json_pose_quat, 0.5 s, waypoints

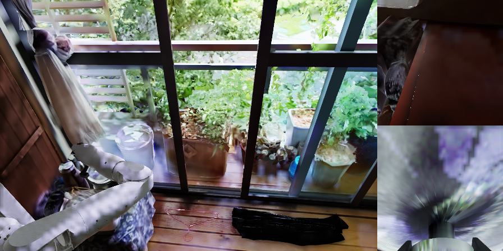R 630 -55 560, 33 -9 -94, 28 96 1, 39. L 196 319 845, -2 1 -100, -5 100 1, 89. Camera -262 -742 1707, 73 13 -67, 12 -99 -7
{"right": {"position": [0.630, -0.055, 0.560], "rotation": [0.174, 0.140, 0.975, -0.022], "gripper": 0.039}, "left": {"position": [0.196, 0.319, 0.845], "rotation": [0.012, 0.027, -1.000, -0.006], "gripper": 0.089}}

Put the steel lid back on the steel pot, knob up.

{"right": {"position": [0.629, -0.055, 0.544], "rotation": [0.173, 0.138, 0.975, -0.022], "gripper": 0.000}}
